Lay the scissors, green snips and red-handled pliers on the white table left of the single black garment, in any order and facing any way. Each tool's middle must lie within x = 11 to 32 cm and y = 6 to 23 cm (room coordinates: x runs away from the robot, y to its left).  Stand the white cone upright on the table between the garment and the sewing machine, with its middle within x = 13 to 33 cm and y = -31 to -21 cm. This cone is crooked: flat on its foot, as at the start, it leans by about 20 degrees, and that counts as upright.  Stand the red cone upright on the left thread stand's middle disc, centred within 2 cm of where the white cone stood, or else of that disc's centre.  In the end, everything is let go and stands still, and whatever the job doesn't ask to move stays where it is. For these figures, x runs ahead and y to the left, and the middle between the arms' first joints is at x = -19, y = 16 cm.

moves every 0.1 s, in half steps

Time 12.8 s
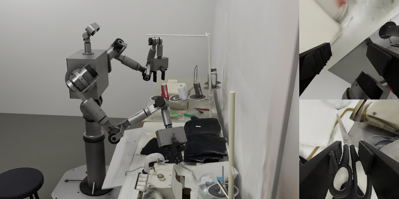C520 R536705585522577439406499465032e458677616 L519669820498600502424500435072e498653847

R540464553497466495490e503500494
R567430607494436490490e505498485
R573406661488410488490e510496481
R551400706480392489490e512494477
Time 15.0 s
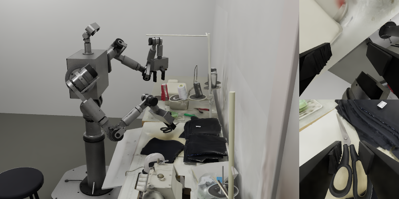C520 R536705686552577538561497421033e454680612 L519669820498600502424500435072e498653847

R499504503
hold
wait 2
R500510500
R500522500
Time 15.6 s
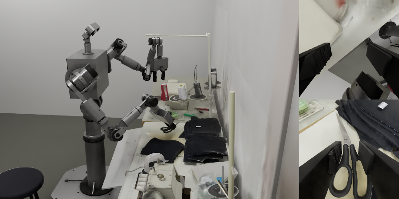C520 R537705687553576539561498421033e453680612 L519669820498600502424500435072e498653847

R498524501
R497526499
R499516498
R500510500
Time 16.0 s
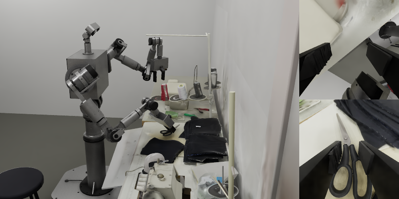C520 R536710687552576538561499421033e451681611 L519669820498600502424500435072e498653847

R500510500
R500514500
R500514500
R500508500500500500514
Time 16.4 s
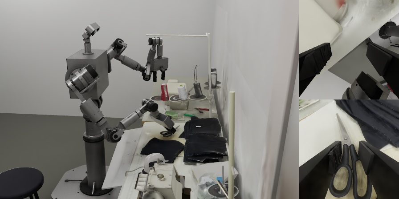C520 R537712687552576539561499421035e451681611 L519669820498600502424500435072e498653847

R500502500500500500514
R500500500500500500509
hold
hold
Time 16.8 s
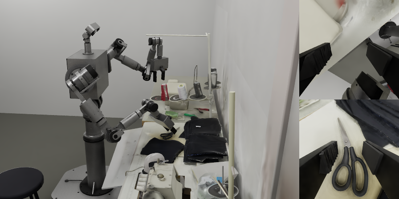C520 R537712687552576539561499421048e451681611 L519669820498600502424500435072e498653847

hold
R498488501
R500476500
R500472500
R502478499
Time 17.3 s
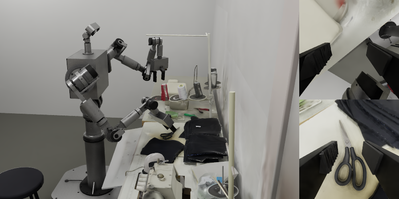C520 R536709687552577538561498421048e452681612 L519669820498600502424500435072e498653847

R500484500500500500512
R500486500500500500512
R503484501500500500516
R500484500500500500513
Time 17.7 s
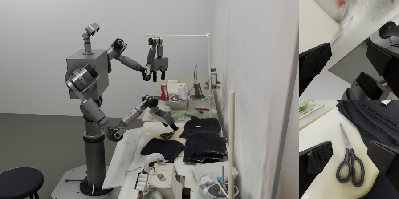C520 R536706687552577538561498421070e453680612 L519669820498600502424500435072e498653847

R500490500
hold
hold
hold
R504492514502496499500e504498502
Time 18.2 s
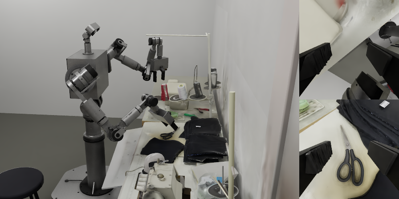C520 R536704688552576539562498421072e454680613 L519669820498600502424500435072e498653847

R510472550509482492500e514494508
R520440590518466483500e524488514
R526412617524458474500e535480521
R529384629530458468500e543476526
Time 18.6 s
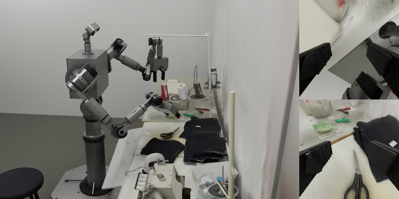C520 R542686711549557566582497442072e461676616 L519669820498600502424500435072e498653847

R529366622533462465500e544472528
R531360605532468463500e542470529
R531370577529478467500e536472526
R526394552523486475500e528478521
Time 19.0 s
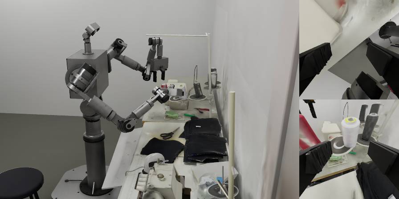C520 R547661727546532583589487455072e467672621 L519669820498600502424500435072e498653847

R517436529514494487500e519486512
R507474512506498494500e507494505
R501496502
hold
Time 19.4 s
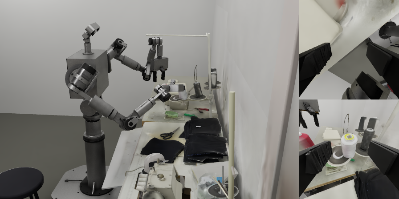C520 R549655730546526585589485457072e469670622 L519669820498600502424500435072e498653847

hold
hold
R505508509
R509514516501500502500
R509516520
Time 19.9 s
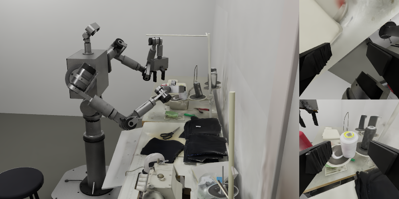C520 R550658732546527585589486456072e469670624 L519669820498600502424500435072e498653847

R509516520
R509518520501498502500
R509518520
R512516521
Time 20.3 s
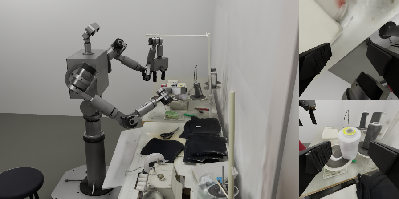C520 R553661736545526585589487457072e470669627 L519669820498600502424500435072e498653847

R511512523
R511508523
R511506523
R511506526
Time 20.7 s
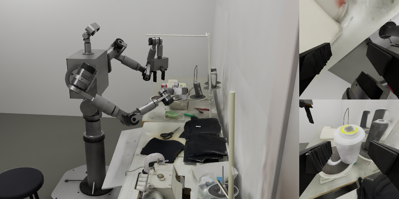C520 R555663741545526585589487457072e471667631 L519669820498600502424500435072e498653847

R511506526
R510506522
R509506520
R508504518
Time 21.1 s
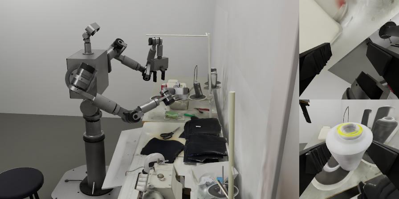C520 R558665745545526585589487457072e472665635 L519669820498600502424500435072e498653847

R503502510502500499460
R499500503502500499460
R498498501500500500460
R500500500500500500460
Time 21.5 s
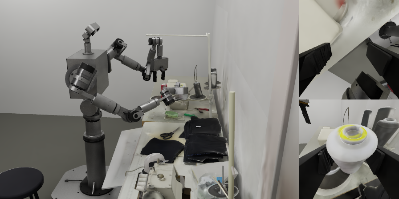C520 R558664746545525585589487457050e472665636 L519669820498600502424500435072e498653847

R500500500501500502460
R500488500
R500476500
R500472500
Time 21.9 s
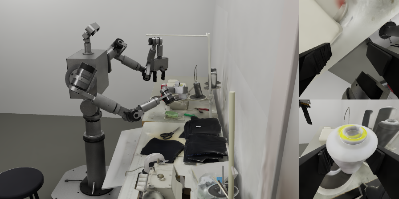C520 R557662747544526586590488457050e473664636 L519669820498600502424500435072e498653847

R500470500
R502470499
R502470499
R500482500
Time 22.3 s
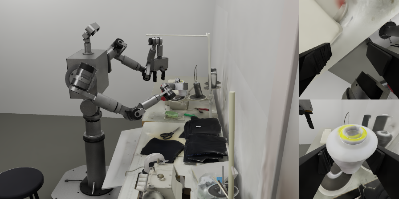C520 R557657747544526586590488457050e475662636 L519669820498600502424500435072e498653847

R500494500
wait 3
R501500497e500500500
R501502486498502504490e498504497
R502506468497506506490e495508491
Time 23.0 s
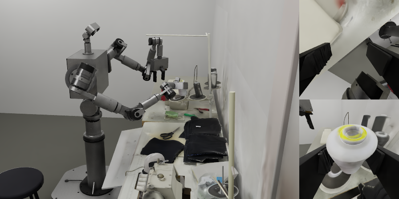C520 R557657744545528585589489456050e474663635 L519669820498600502424500435072e498653847

R509506451495512507490e491514484
R515512431494518513490e487516482
R525512407493526516490e485518479
R535514380491534517490e481520476
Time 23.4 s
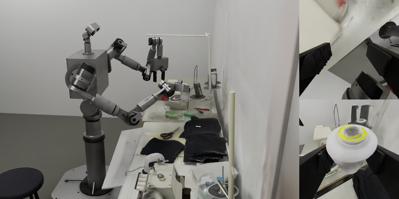C520 R561659728554537575582495443050e472666631 L519669820498600502424500435072e498653847

R543518352492542518490e479522473
R548518324495554519490e478522471
R546518300498564520490e476522470
R538516279499570519490e476522470
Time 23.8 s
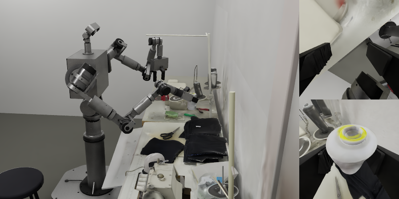C520 R571663683576551541545505411050e467671625 L519669820498600502424500435072e498653847

R523512265503574517490e476520470
R505506259506578515490e476518470
R485504263509578511490e477516472
R468500282510572506490e476516475
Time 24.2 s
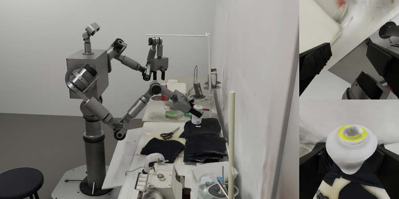C520 R570664639583556504496512401050e463674620 L519669820498600502424500435072e498653847

R457498310511566503490e480514477
R452498345510556501490e484510481
R458496388507540500490e487506486
R474498436504524500490e493504492
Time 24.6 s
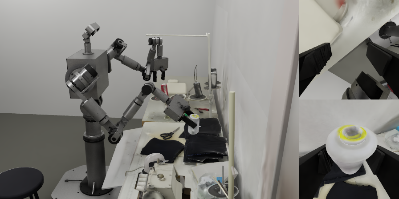C520 R561664610578558478461518410050e459676616 L519669820498600502424500435072e498653847

R490498476502508499490e498502497
R497500495
hold
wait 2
R497510495498504501490e497502499
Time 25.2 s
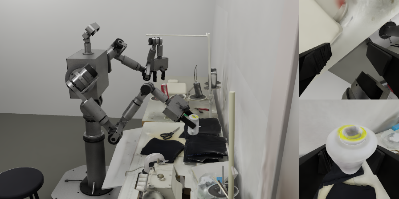C520 R561664608578558476459519411050e458677615 L519669820498600502424500435072e498653847

R489534481492512502490e482512492
R477560465486520504490e461522485
R463580452479526503490e443528478
R451588448472526500490e428532472
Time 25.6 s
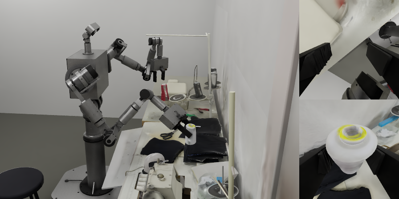C520 R555676600573554457445509417050e449681612 L519669820498600502424500435072e498653847

R441588451468522498490e415532469
R436582458466516494490e409526467
R436570473467510491490e409520467
R439558487469502490490e416514470
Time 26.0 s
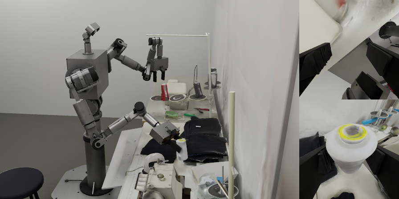C520 R543692593570537439436494424050e432686606 L519669820498600502424500435072e498653847

R446546499473496490490e425508474
R457534506482494492490e442504480
R474522506489496497490e466502490
R489508502e486500496
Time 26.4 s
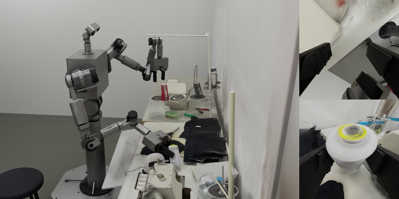C520 R535699593573527437438487423050e421687602 L519669820498600502424500435072e498653847

hold
hold
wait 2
R500512500
R500524500
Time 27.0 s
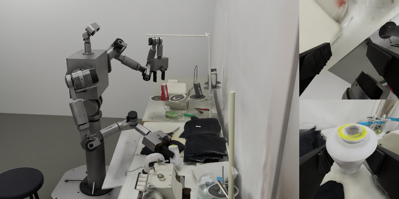C520 R536700593573526437438488423050e421687602 L519669820498600502424500435072e498653847

R500522500
R500514500
R500512500
R500514500
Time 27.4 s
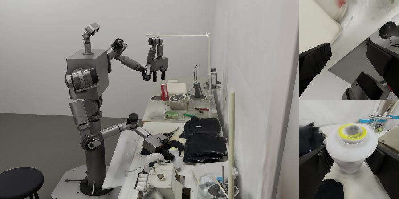C520 R536703593573526437438488423050e421687602 L519669820498600502424500435072e498653847

R500512500
R500508500500500500523
R500502500500500500523
R500500500500500500514
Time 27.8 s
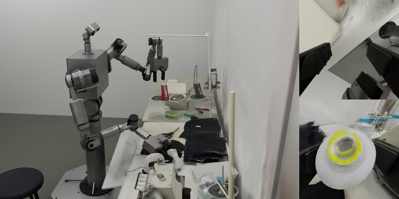C520 R536704593573526437438487423073e421687602 L519669820498600502424500435072e498653847

hold
hold
hold
R491494505
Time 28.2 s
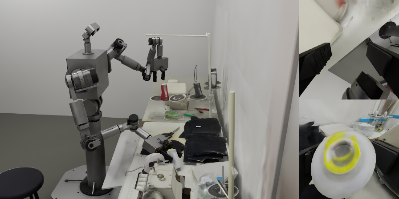C520 R535704593573526437437488423073e421687602 L519669820498600502424500435072e498653847

R485488514
R482486517
R481486516
R483488515
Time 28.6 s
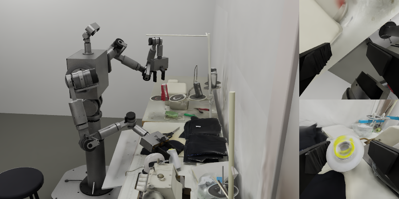C520 R532701596573526437438488423073e418687604 L519669820498600502424500435072e498653847

R483488515
R484488516
R482488517
R481486516
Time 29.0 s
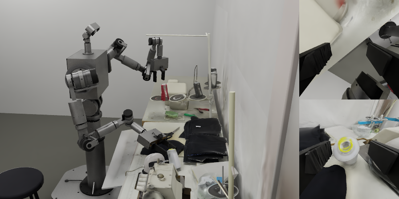C520 R528699600573526437438488423073e416688605 L519669820498600502424500435072e498653847

R485488514
R492494507
hold
hold
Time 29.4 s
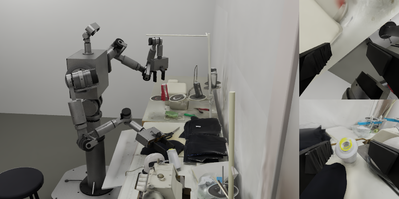C520 R527698601573526437438488423073e416688607 L519669820498600502424500435072e498653847

hold
R497504511499506498488
R494508522500514496488
R497508530501518495495
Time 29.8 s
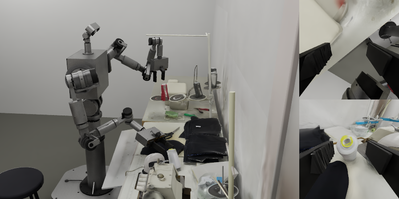C520 R525698603569524432432489428063e418688612 L519669820498600502424500435072e498653847

R498506524500514496500
R498512517499518494476e544500528
R498520513498526492476e560496532
R505510513499516494492
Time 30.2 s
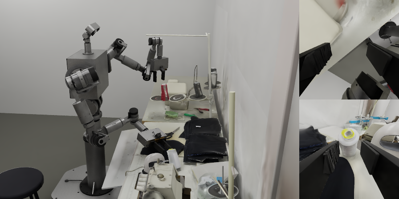C520 R525702606559521422421491439041e426688619 L519669820498600502424500435072e498653847

R510508501501504497485
R514510485500500500486
R512504481500500500495e521498472
R508494482e521498469
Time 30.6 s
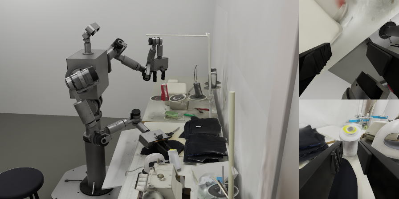C520 R527703604558521421421492440029e430688617 L519669820498600502424500435072e498653847

R509490483
R507492484
R506494487
R506494487
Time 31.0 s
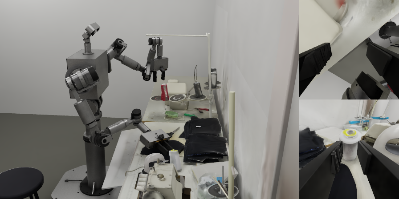C520 R528701601558520421421492439028e431688614 L519669820498600502424500435072e498653847

R505496488
R504496491e512498484
R501498497e512498488
R500500504
